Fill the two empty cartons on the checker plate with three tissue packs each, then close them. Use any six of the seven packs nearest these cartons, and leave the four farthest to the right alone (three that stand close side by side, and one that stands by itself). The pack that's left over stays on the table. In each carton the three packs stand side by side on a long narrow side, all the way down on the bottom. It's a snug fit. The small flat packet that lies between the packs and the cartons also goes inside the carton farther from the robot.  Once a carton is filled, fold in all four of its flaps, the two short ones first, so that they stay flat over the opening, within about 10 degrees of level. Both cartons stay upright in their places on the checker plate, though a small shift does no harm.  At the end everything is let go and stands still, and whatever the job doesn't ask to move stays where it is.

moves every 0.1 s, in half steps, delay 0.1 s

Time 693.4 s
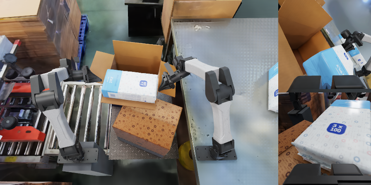C562 R532720370415543471472510596000 L445709382594521529533421449000

R499480498502500506500 L501526494490500497500
R500482497 L501516494
R500484497 L500506497
R502488499
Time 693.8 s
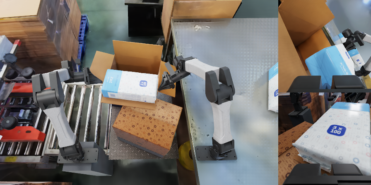C562 R532719369414541471472509596000 L445712382594521528532418452000

R500490500
hold
hold
hold
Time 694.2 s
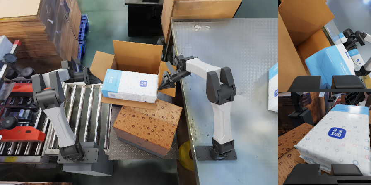C562 R532718370414541471472508596000 L445712382594521528532418452000

hold
R510460497 L493458500
R519420496 L487418500502500499500
R519386498499500498500 L492394503501500504500
R515366506502502496500 L502382503500502510500
R508400504495506484500 L524404499491504522500
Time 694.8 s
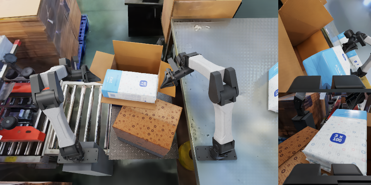C562 R534708369413541471472509596000 L444705382594521527532416455000

R505446496483510470500 L539436498484506535500
R504490495471516459500 L551472491475506544500
R503514498468520451500 L558490487469504549500
R497524500467524450500 L549496485469500551500
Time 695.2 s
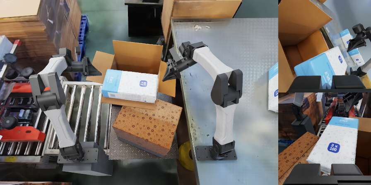C562 R535694371416548475480515597000 L450696384591535521541419459000

R494530505466526448500 L539496488470494553500
R493538510467532450500 L533496490474492555500
R492544513467536450500 L532498489475490557500
R492550513467538450500 L532498489479488559500
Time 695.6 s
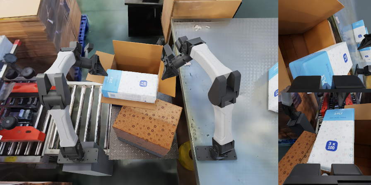C562 R534691371423559478493527596000 L457696383583554515556424467000

R487546520471540452500 L530498487479486559500
R486544521473544455500 L525500486482484559500
R486542518475546457500 L520500487485482559500
R483542520477548460500 L516502485488480560500
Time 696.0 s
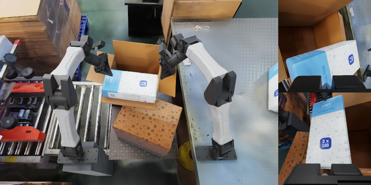C562 R532692372432571484518538591000 L465694382564576512576440474000

R478540527481550462500 L514504485490478560500
R475542529483552465500 L512504483493478560500
R470540533485554466500 L509502486496476561500
R468540537488556471500 L501504492497480545500
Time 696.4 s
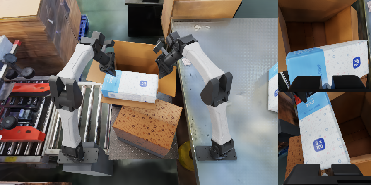C562 R529692374440580491542540581000 L470693379543589513590460480000

R465540539491556472500 L489508496499484531500
R465540539492558476500 L483512498497486520500
R458538544496558478500 L483510500496488515500
R458538544496560481500 L488508501498492511500
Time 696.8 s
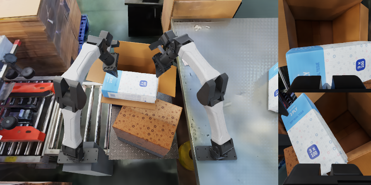C562 R525692376448586501564538567000 L471693378534593514594469483000

R455536547498560484500 L488508501498494511500
R453536548499562486500 L494504502500496507500
R452536546499562488500
R460558540501546492500 L501524504
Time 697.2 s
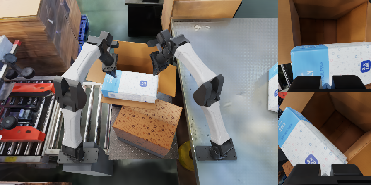C562 R520692380455589513581534547000 L469694378529595514595473487000

R470582533501532494500 L502548503
R484592525500520493500 L502546503
R490570523504514495500 L505528506
R487532530509508498500 L509500518512500496500
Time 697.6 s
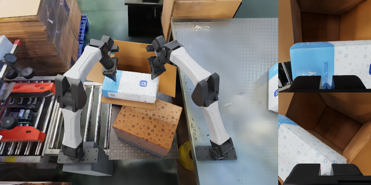C562 R520704381462592512588532536000 L468700376527596510596475488000

R490530520503506498500 L510496520514500495500
R491532527 L506496515511502494500
R492536539502504499500 L507496512509502496500
R494548545 L504496505505502496500
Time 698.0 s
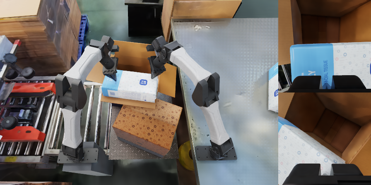C562 R519703382461591515587532537000 L468701378527596512596474488000

R501566542496502495500 L503496500
R507574532492502493500 L498498504500502500500
R508570524491502492500 L499498508
R507568522492502493500 L498502511494502502500
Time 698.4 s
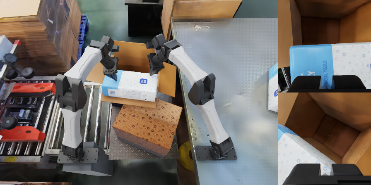C562 R518706388459590517587533537000 L469701379528595514596474488000

R507566522494500495500 L498510514490502503500
R504560532498502497500 L498520511488502504500
R500550540503502500500 L494526502484502505500
R501538534504502499500 L494522495484502505500
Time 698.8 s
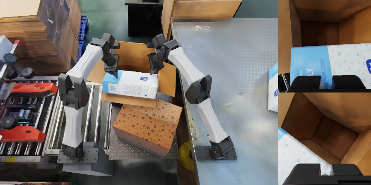C562 R518709393459589519587533536000 L470701384528595516596474487000

R503530523502502499500 L494520492485502504500
R502500513503502500500 L492518483485502504500
R502476506504504502500 L491516479485502504500
R504460502505504504500 L490516477485502504500
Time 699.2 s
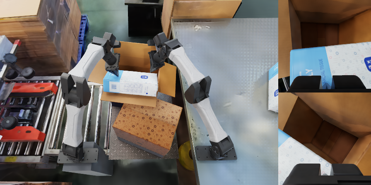C562 R519708396458588522587533536000 L471702386528595516596474487000

R491442484502512506500 L490516477485502504500
R477422470500520510500 L490516477485502504500
R468410461501526514500 L491516479485502504500
R462418443496534515500 L491516479485502504500
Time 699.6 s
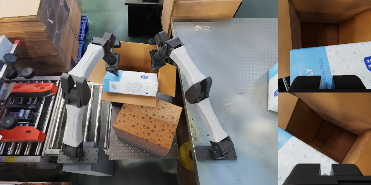C562 R519701395457587524588535532000 L471702386528595516596474487000

R453462428479534509500 L491514479486502505500
R466538433464526495500 L491512479488502504500
R482576453462520486500 L492510483490502503500
R496560478476514488500 L493508488492502503500
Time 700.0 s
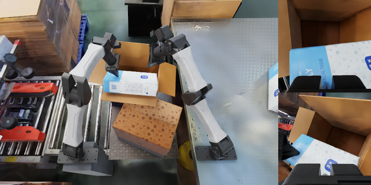C562 R512685386451582528587544523000 L470702385527595513596474488000

R501554494484512489500 L494508492
R502552499487510490500 L495508496
R501552502489510488500 L496508501
R503548500490506490500 L497508502
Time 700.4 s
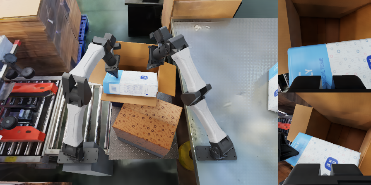C562 R512687385453584528588544518000 L470703384527596510596474488000

R502540499491504492500 L496508505
R499524496495502496500 L498508504
R498506494 L498506504
R498494494 L500506503
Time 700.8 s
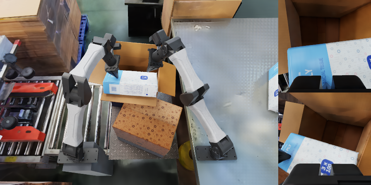C562 R512693386457586525590541514000 L470703384527596510596474488000

R498490494 L498506501
R498490494 L498506501
R499490496 L498506501
R499492496 L498506501
R502492496 L498506501
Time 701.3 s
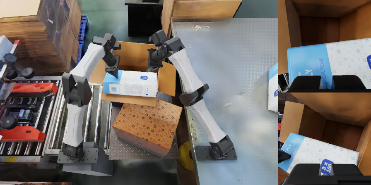C562 R512692386456586526590541514000 L470703383527596510596474488000

R502498496 L498506501
R504500495 L498506501
R504500495 L498506501
R504500495 L498506501
R504500495 L498506501
R504500495 L498506501
R504500495 L498504501
R505500496 L498506501
R505500496 L498506501
R504500495 L498504501
R502500496 L498504501
R499498496 L498504501
R496494495497502500500 L498504501
R491492494494504499500 L498504501
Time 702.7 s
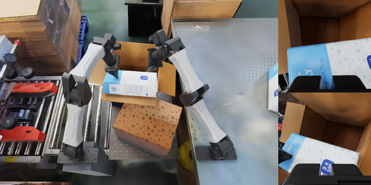C562 R512692386456586526590541515000 L470703383527596509596474488000

R485486494494508502500 L498506501
R477464500500510507500 L498504501
R468440507507514512500 L498504501
R463432511511516514500 L498504501
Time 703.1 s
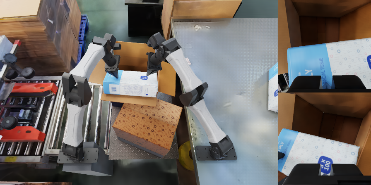C562 R512697380463592514593536507000 L470703383527596509596474488000

R453428521517518520500 L498504501
R444432535524520525500 L498504501
R446442531522522526500 L498506501
R450452523518524524500 L498506501
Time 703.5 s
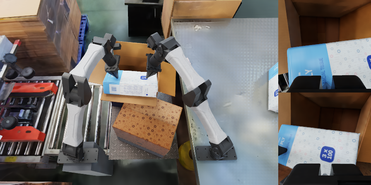C562 R510693376464593513593536500000 L470703383528596509596474488000

R455458514517524522500 L498504501
R472492489504524515500 L498504501
R494532462485524504500 L498504501
R503540450484524502500 L498504501
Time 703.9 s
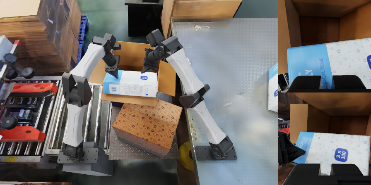C562 R504685377456587524589546496000 L470703383528596509596474488000

R512530440489526506500 L498504501
R520524430493530510500 L498504501
R525530411491532512500 L498504501
R531532396492534513500 L498504501
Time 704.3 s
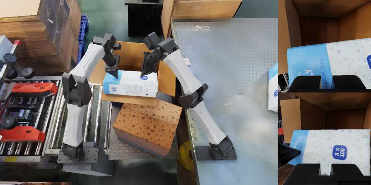C562 R505692373465593513592536485000 L470703383528596509596474488000

R519508403511534527500 L498504501
R487480450541532547500 L498506501
R457466503554528555500 L498504501
R444472535549524551500 L498504501
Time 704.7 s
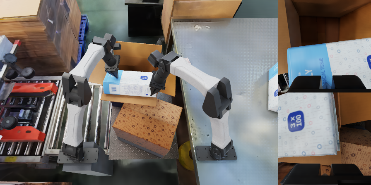C562 R517699350476597501593523470000 L470703383528596509596474488000

R438476554543520543500 L498504501
R440476560535514536500 L498504501
R448470554531510531500 L497504502
R451460552530506530500 L498504501
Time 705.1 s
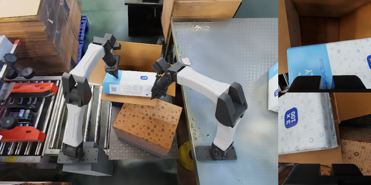C562 R516702348469595510587533464000 L470703383528596509596474488000

R453456551531504527500 L498504501
R455456547529502525500 L497504502
R457458545528502524500 L498504501
R458460544528502524500 L498504501
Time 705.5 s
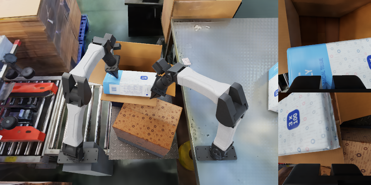C562 R515701348467594512586535464000 L470703383528596509596473488000

R461462542525502523500 L498504501
R465470539523500520500 L498504501
R471480535518500517500 L498504501
R476490528514500512500 L498504501
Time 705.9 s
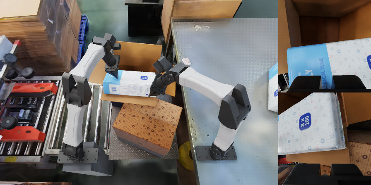C562 R513697351462591518584542466000 L470703383528596509596473488000

R483494520509500508500 L498504501
R488494514506500505500 L497504502
R492496509 L498504501
R496500505 L498504501
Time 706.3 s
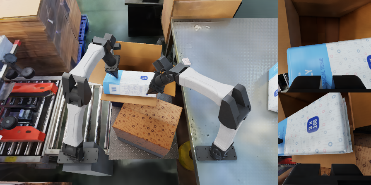C562 R511696354458588523582547468000 L470703383528596509596473488000

L498504501
L497504502
L497504502
R503522488496504501500 L498504501
R505542476494508502500 L498504501
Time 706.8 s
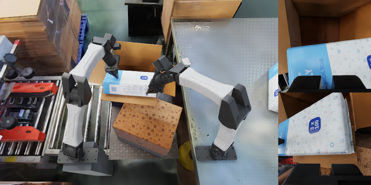C562 R510696354458588523582548468000 L470703383528596509596473488000

R509558466491512502500 L499500498504498499500
R507556462492514503500 L500496493509494498500
R499552478498512507500 L500494490507494500500
R491548494504508509500 L501492494506496501500
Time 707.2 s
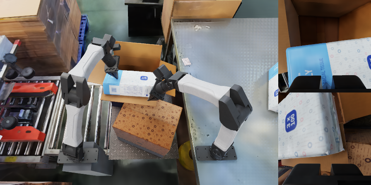C562 R513708347461590519581543461000 L470703382529595509595472488000

R489534506506504508500 L504490505508496501500
R487532510506502508500 L502488503508496501500
R487534510505502506500 L501486502508496501500
R494536505 L502486503507496502500
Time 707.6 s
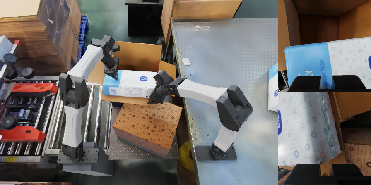C562 R512713347458588522579547460000 L470703380529595510595472488000

R497542500 L502486503507496502500
R499546498 L501486504507496502500
R502550496 L502486506507496502500
R505552494495500494500 L502486506507496502500
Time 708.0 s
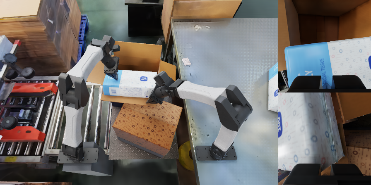C562 R511715348456586525577550461000 L470703380529595510595472488000

R504550492495500494500 L502486506507496502500
R505554494494500495500 L502486506507496502500
R507552492492500493500 L502486506508496501500
R507554492492500493500 L503486508508496501500
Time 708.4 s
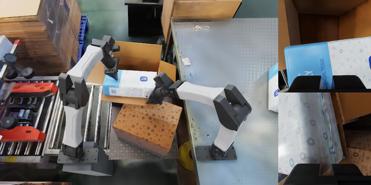C562 R511716348455586525577551461000 L470703380529595509595472489000

R506558491492500493500 L503484508508496501500
R506556491492500493500 L503484510508496501500
R507554490492500493500 L503484510508496501500
R507554490491500492500 L503484510508496501500
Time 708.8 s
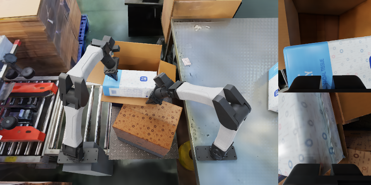C562 R511717349455586526576552461000 L470703380529595508595472489000

R507552490491498492500 L504484512508496501500
R509552488491498492500 L504484512508496501500
R509552488491498492500 L504484512508496501500
R509552488491498492500 L504484512510498500500
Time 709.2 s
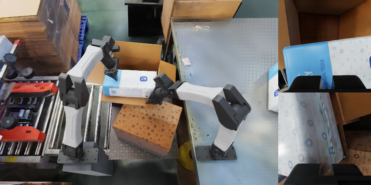C562 R511717349455585526576552461000 L469703380529595508595472489000

R509552488491498492500 L503484510510498500500
R510550487491498492500 L503484510510498500500
R510548487491498492500 L503484510510500500500
R510548487491498492500 L503486510510500500500
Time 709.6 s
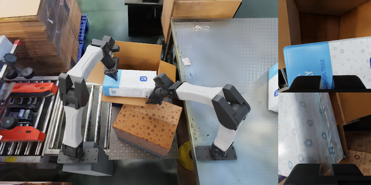C562 R510717349455585526576552461000 L469703380528596509596473490000

R510548487491498492500 L501486512509500498500
R511548484491498492500 L501486512509500498500
R511548484490498490500 L502486509507500500500
R511548484490498490500 L504488509506500498500
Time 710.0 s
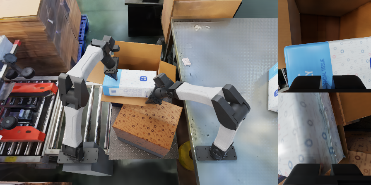C562 R510717349455585527576553462000 L469703380527596510596474490000

R512548483490498490500 L503488508505500496500
R512548483490498490500 L505490506
R512548483490498490500 L506490505
R514546482490498490500 L506490505
